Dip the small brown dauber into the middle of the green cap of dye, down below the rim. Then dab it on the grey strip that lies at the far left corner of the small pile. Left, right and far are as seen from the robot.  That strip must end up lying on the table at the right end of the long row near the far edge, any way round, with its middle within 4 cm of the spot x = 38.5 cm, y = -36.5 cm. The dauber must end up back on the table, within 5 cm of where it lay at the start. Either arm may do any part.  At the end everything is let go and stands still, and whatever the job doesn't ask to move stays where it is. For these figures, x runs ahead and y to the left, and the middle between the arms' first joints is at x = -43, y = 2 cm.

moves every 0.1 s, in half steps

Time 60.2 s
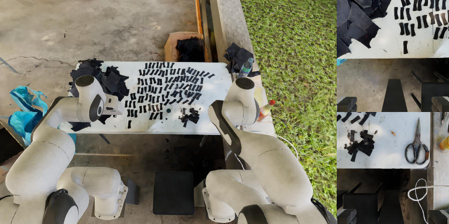C563 R573717349502600498600498498077e569631235 L420718354498600498600502497077e417630241

R495520516510508504500
R487540533520518507500
R476574555527526511489
R469606569529530513489
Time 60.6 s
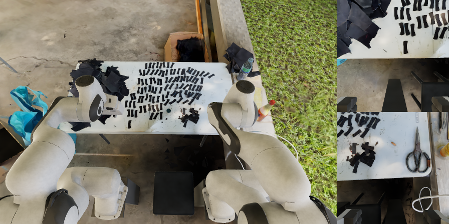C563 R571721355499599510600502491064e569630239 L420718354498600498600502497077e417630241

R462630582527532513492
R456642592525532513500
R454648598525532513488
R455652602525532513500
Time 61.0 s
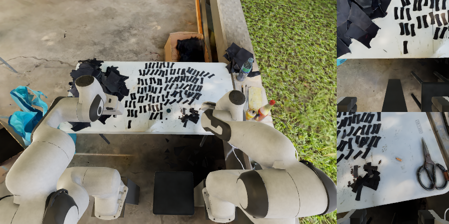C563 R566737368495596528597511478050e569625259 L420718354498600498600502497077e417630241

R457654604525532513487
R459654606525532511500
R463654614516534495488
R466656622509540486500e381602750
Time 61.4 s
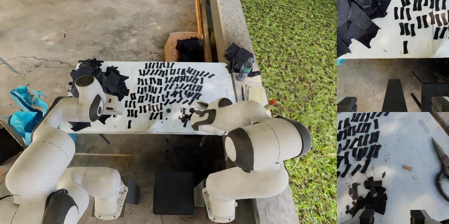C563 R561754379497592539592518465033e565627289 L420718354498600498600502497077e417630241

R466656622505548478489e317626713
R467654618503546468500e259650663
R476622599502536466500e273638612
R484606597506538460500e238658556
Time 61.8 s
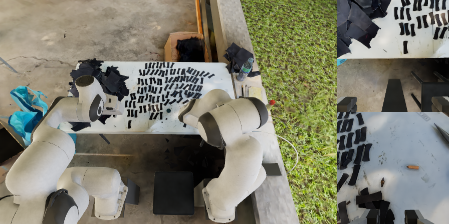C563 R556770389509593536584512448026e546639309 L420718354498600498600502497077e417630241

R488592595506542458500e214690501
R490576585506534466500e267672491
R492562578509522472500e330652494
R501546558509512480500
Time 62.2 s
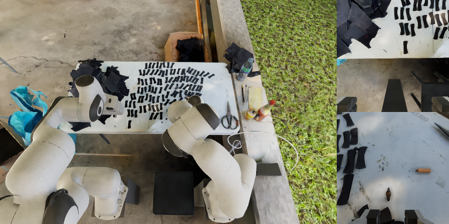C563 R552780398526590535578502437026e518656309 L420718354498600498600502497077e417630241

R514534537503508488500
R521520523502508494500
R517508515500508498500
R508506510500506500500
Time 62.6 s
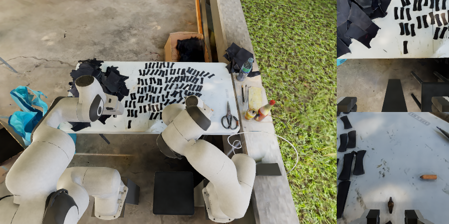C563 R553782401531588536577500436026e513662310 L420718354498600498600502497077e417630241

R504506506
R502508502
R502508500
R502506500
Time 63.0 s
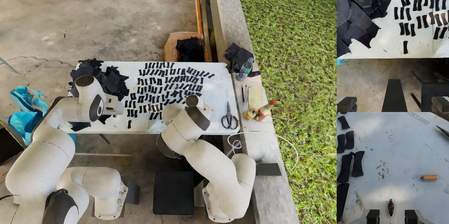C563 R554783402531588535575500434026e513663310 L420718354498600498600502497077e417630241

hold
hold
hold
R502508506
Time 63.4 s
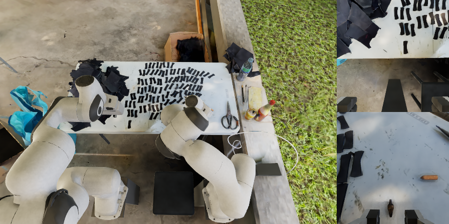C563 R554783402532588535575499434026e512665310 L420718354498600498600502497077e417630241

R505518512
R509526518
R509530520
R509526518
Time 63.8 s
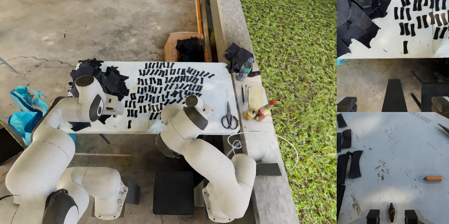C563 R554785403532588535575499434026e512666312 L420718354498600498600502497077e417630241

R507524512
R502522508
R500522504
R498516504
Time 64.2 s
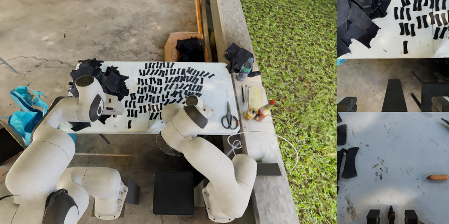C563 R555789404532589534574499433026e512669314 L420718354498600498600502497077e417630241

R500514504
R500512504
R502508506
R502504506
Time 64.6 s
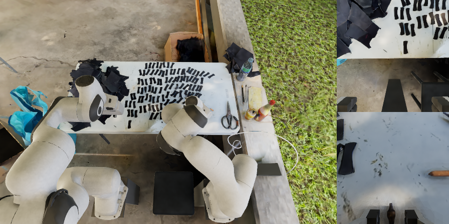C563 R555791404532589533574499433026e512670315 L420718354498600498600502497077e417630241

R502500506504496500500
R502498506504496500500
R502496506504496500500
R502496506504494500500
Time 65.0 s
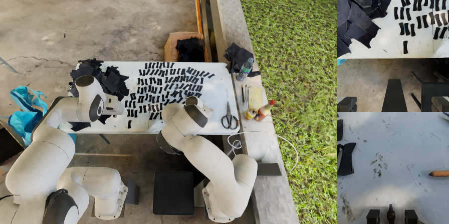C563 R555791404532589534574499433026e513670316 L420718354498600498600502497077e417630241

R500496506
R500496504
R498494500
R498496498
